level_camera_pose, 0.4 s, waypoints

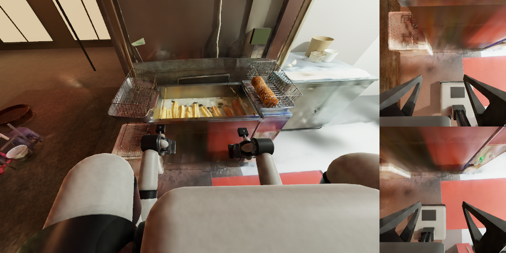R 247 606 378, 0 88 47, 100 -1 1, 90. L -149 591 398, -1 87 50, 100 0 1, 89. Base. Camera 841, -1 73 68, 100 2 0
R562651345500588547600499501090 L463648349499587550600500501089 B500500500

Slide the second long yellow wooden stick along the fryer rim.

R562652345500588547600499501089 L463648350499587550600500501089 B519493501
